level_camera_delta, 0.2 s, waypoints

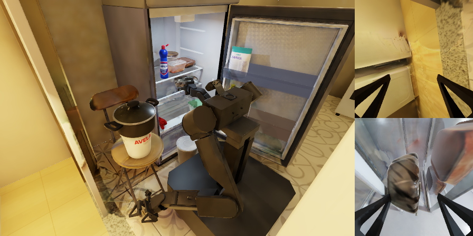R 76 608 1400, -30 2 95, -1 -100 2, 99. L -201 926 462, -82 50 -27, 48 86 16, 99. Camera 1224, 0 56 83, 100 0 0

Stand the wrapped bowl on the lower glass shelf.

R499499511500502499501 L500500500500500500501
